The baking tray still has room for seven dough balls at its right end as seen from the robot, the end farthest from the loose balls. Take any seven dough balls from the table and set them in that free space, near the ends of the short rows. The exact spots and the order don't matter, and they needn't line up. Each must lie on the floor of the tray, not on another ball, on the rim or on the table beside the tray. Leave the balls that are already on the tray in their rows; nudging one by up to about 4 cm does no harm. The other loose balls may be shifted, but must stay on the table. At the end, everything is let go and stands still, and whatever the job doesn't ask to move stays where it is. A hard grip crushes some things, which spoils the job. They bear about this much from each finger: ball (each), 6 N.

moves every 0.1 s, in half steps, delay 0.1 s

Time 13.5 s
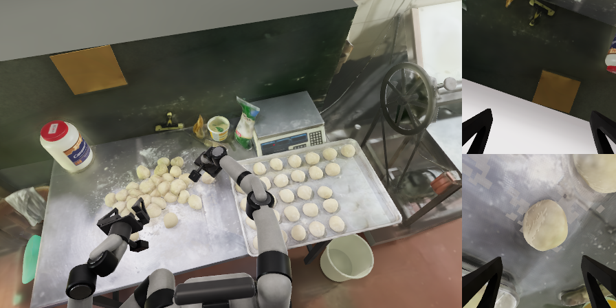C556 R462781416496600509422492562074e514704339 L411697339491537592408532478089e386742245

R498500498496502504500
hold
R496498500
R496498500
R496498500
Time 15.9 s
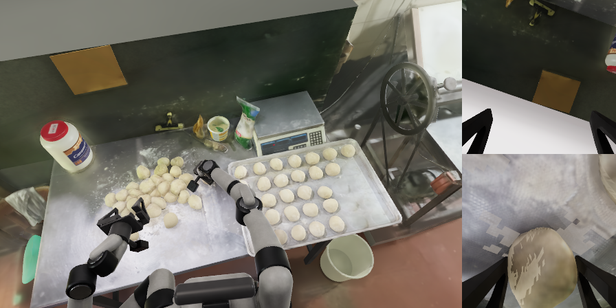C556 R460798417507598521422493562061e505712338 L411697339491537592408532478089e386742245

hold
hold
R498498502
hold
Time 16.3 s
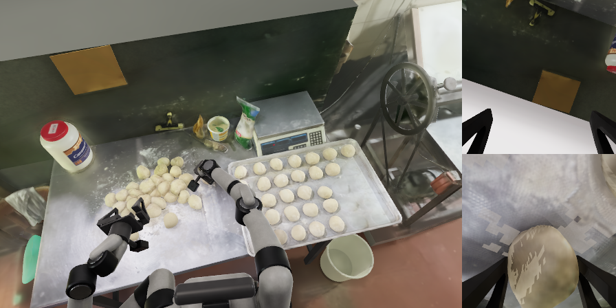C556 R461798418507598521422492562061e505712338 L411697339491537592408532478089e386742245

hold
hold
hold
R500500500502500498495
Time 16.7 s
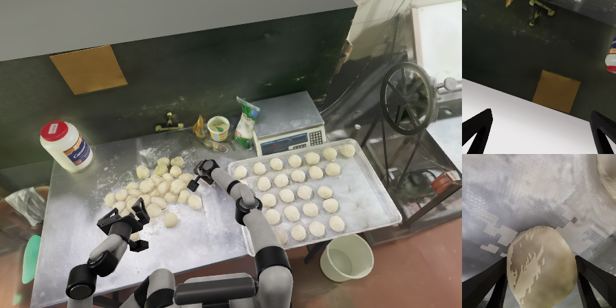C556 R460798418506598521422492562061e505712338 L411697339491537592408532478089e386742245

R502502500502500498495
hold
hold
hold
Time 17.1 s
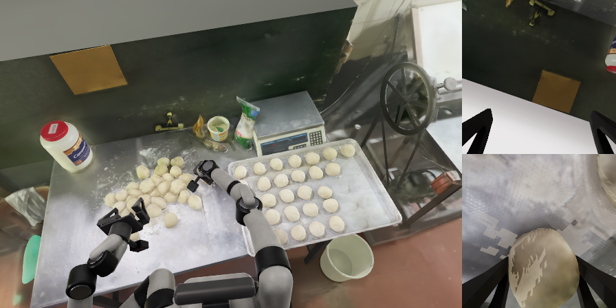C556 R460798417506597521422491562057e505713338 L411697339491537592408532478089e386742245

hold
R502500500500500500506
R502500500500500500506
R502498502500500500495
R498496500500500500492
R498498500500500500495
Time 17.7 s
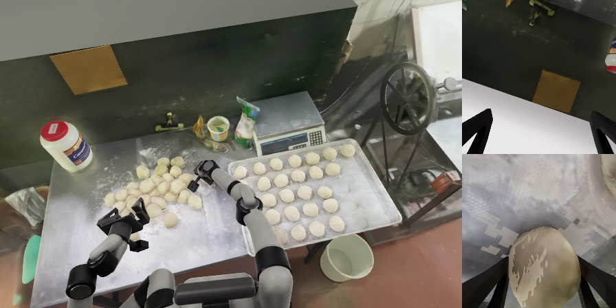C556 R460798417506597522422492562058e506713338 L411697339491537592408532478089e386742245

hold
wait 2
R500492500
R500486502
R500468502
